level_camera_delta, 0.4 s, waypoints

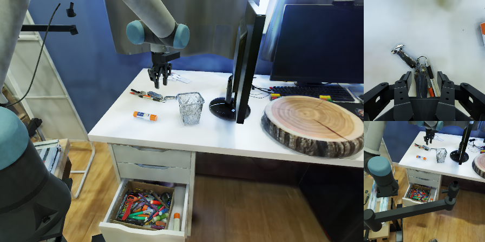R -94 394 878, -1 100 0, -64 0 -77, 44. Camera 490, 1 57 82, 100 -1 0

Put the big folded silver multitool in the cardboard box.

R463528539500498500501
